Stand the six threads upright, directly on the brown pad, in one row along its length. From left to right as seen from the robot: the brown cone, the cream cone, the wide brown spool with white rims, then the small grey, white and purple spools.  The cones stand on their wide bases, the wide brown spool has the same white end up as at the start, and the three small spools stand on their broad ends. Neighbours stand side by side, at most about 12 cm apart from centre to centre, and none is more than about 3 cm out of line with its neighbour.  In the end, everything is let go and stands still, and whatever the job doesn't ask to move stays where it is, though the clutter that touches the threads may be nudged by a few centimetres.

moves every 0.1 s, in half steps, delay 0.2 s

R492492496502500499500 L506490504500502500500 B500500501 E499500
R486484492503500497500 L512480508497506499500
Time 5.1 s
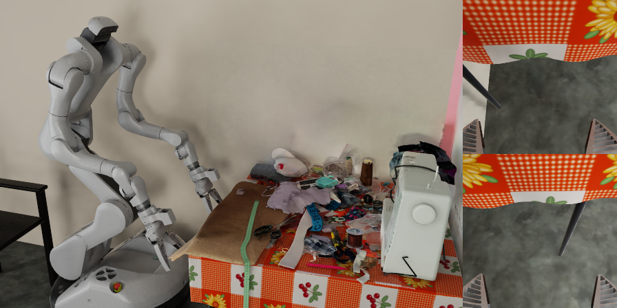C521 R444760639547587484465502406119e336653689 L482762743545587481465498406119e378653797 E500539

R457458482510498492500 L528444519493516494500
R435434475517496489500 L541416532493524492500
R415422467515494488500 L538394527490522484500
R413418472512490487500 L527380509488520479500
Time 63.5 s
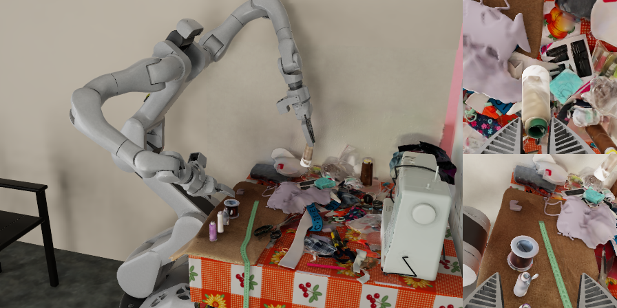C521 R489681625543560568590475465087e381600598 L578657696531595501533488594030e528515751 E500539

L385526462495546510500
L381530465495544510500e498498492
L380536467493546511500e502502487
L381540471492546509500
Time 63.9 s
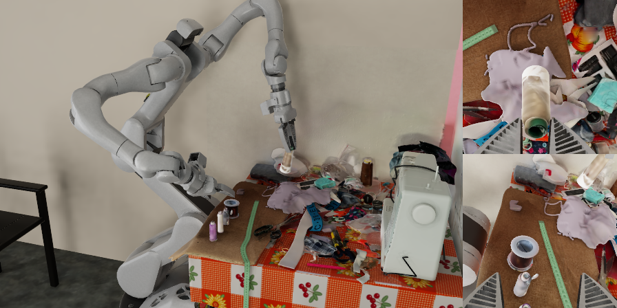C521 R489681625543560568590475465087e381600598 L552662685521597487566496575030e527514751 E500539

L381542471492544507500
L384546472489544506500
L384548474487544506500
L390548477487544504500
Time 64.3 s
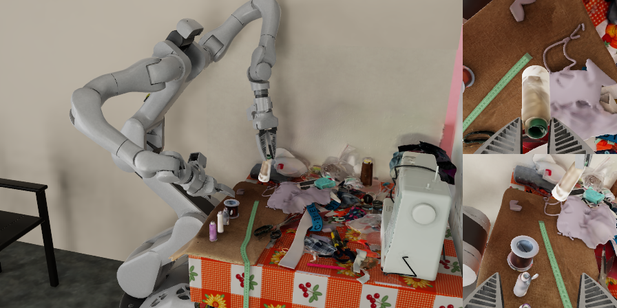C521 R489681625543560568590475465087e381600598 L530670679511596475587502549030e530517748 E500539

L396550479486542502500
L407546480485542499500
L418542480484542495500
L439538482485538492500
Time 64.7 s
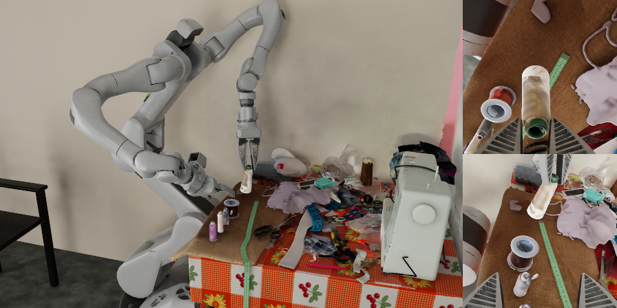C521 R489681625543560568590475465087e381600598 L511678673502593463598505518030e536525741 E500539

L457536483487534492500
L474540490492520496500
L486546496497506499500
L493538498
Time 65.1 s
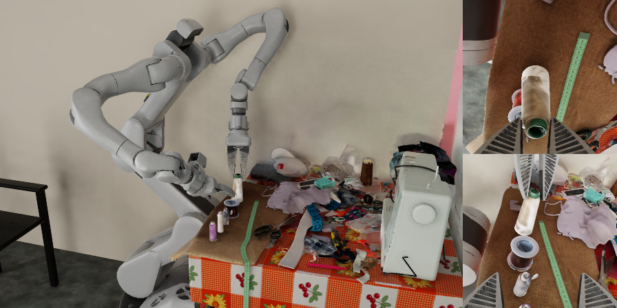C521 R489681625543560568590475465087e381600598 L503685669499589455600500496030e540533734 E500539

L492530501
L494518500
L494510502
L495506504
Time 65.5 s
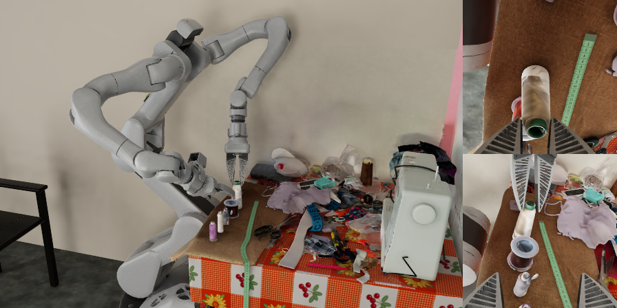C521 R489681625543560568590475465087e381600598 L502691669499589454600499495030e543541730 E500539

L497504503
L497504505
L497504505
L497504503
L497504505
L497504505
L497504503
L497504505
L497504505
L497504503
L497504505
L497504505
L497504503501502502521
L497504505501502502521
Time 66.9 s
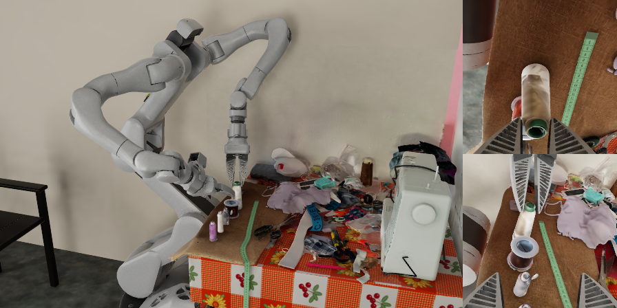C521 R489681625543560568590475465087e381600598 L502691668499588453600499495030e543542729 E500539

L497502503500500500512
hold
L496500499
hold
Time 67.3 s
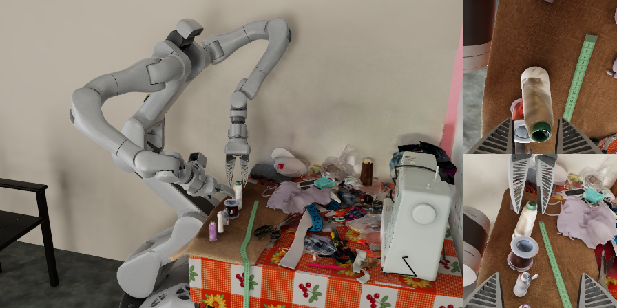C521 R489681625543560568590475465087e381600598 L502692669499589454600499495049e543542729 E500539

hold
L499494503
L499488504
L501464515
L504444526
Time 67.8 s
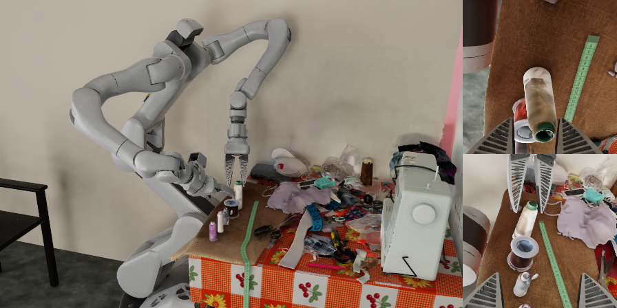C521 R489681625543560568590475465087e381600598 L501692669498589454600499495049e543541730 E500539

L510428530502500499500
L516418529503502497500
L543438528512510492507
L567464527520518489507
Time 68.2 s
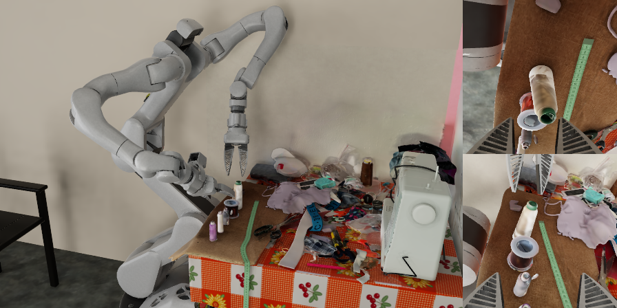C521 R489681625543560568590475465087e381600598 L501680674497589455600500494049e538529737 E500539

L607488531521520487509
L627502537521518487507
L637506540519516488507e479484488
L635508540515516489505e491496486
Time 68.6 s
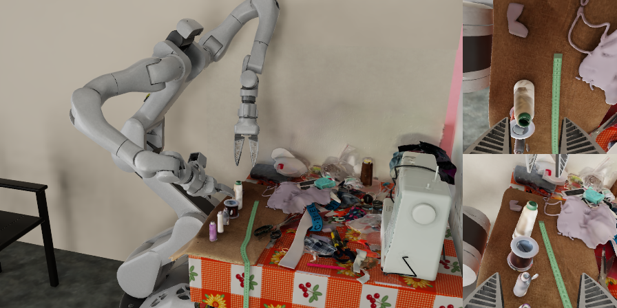C521 R489681625543560568590475465087e381600598 L514675681496594467598497481059e527514742 E500539

L635508540515516489506
L635508540516514491505
L635510540514514491506
L633512541514514491500
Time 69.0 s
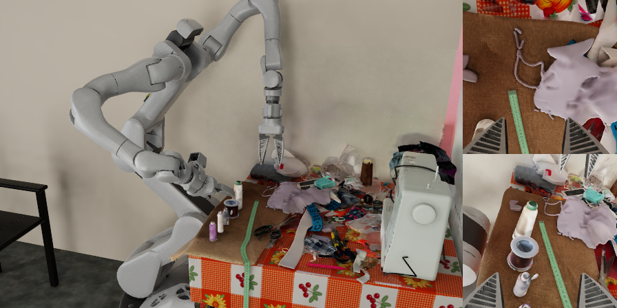C521 R489681625543560568590475465087e381600598 L544677691500598480594494466067e526514739 E500539

L629510540512514492505e534536502
L628510538512514492500e538540507
L627514543513512494505
L626514545513512494500
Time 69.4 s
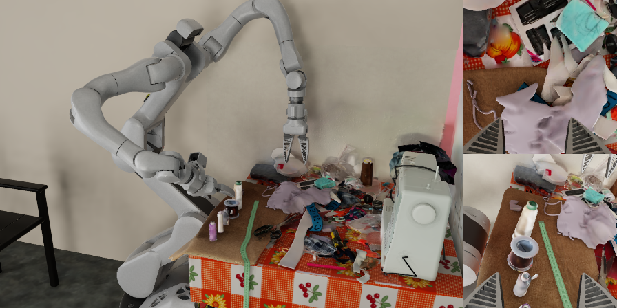C521 R489681625543560568590475465087e381600598 L571679700504599490589492454073e531520737 E500539

L625512542512514492500
L622512540512516492500e539558502
L620514541514516491500e540564506
L619516543513514494500
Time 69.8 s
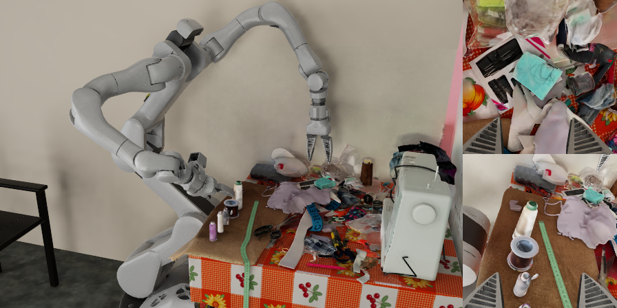C521 R489681625543560568590475465087e381600598 L597680710509600499582492444076e538531736 E500539

L615516543513516494500
L613514543514518491500
L609514545517522488500
L608512547519524488500e523580493
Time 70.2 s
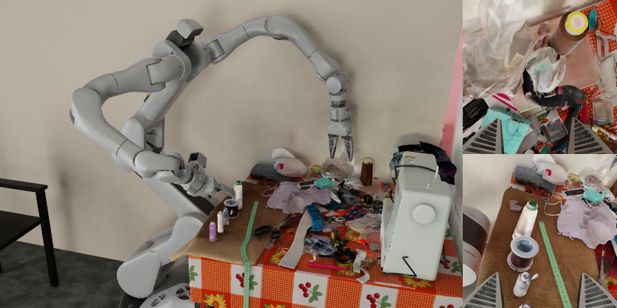C521 R489681625543560568590475465087e381600598 L619682718515599507576493435076e544542735 E500539

L594510545521526487500e518568498
L584512553520526485500
L550510532514520491500
L523506513509514495500
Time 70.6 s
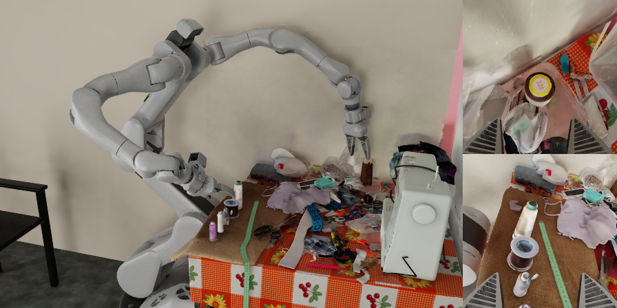C521 R489681625543560568590475465087e381600598 L641683728528595517561497421076e548555732 E500539

L509502503503506497500
Le504496511
Le504496511
L501502508
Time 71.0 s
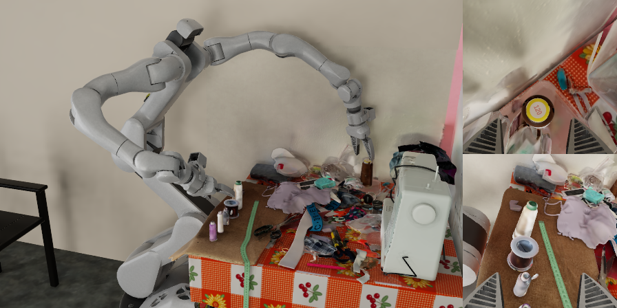C521 R489681625543560568590475465087e381600598 L646683730533592520554499416076e549559731 E500539

L499502504
hold
hold
hold
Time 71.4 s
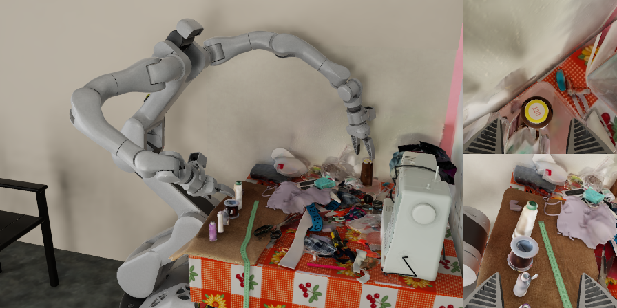C521 R489681625543560568590475465087e381600598 L646683731533592520555499416076e549559732 E500539

L503506501
L503512501
L510532505
L515548508
L513556508
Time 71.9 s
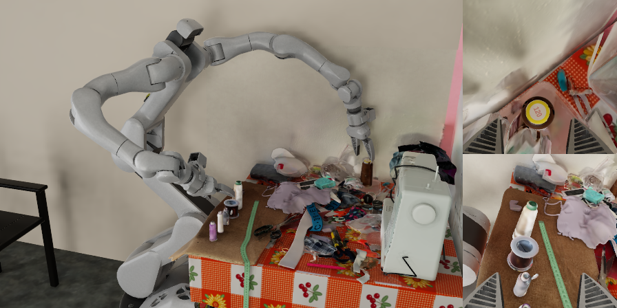C521 R489681625543560568590475465087e381600598 L647686732533592520555499417076e549563732 E500539

L511552507
L509544508
L505536509
L502526506
